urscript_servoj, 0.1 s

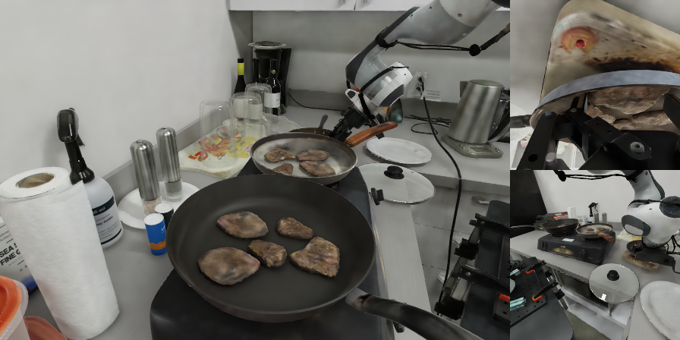R joints -30 49 3 -93 62 149 -107, 684 -280 54, 51 28 -81, -45 89 2, 87. Camera 257 649 481, 56 -68 -48, -77 -64 1
servoj([-0.5163, 0.8545, 0.0527, -1.6185, 1.0861, 2.6052, -1.8714])
rq_move(0)

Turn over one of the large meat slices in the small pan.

servoj([-0.5350, 0.8547, 0.0769, -1.6238, 1.0927, 2.6298, -1.9053])
rq_move(1)
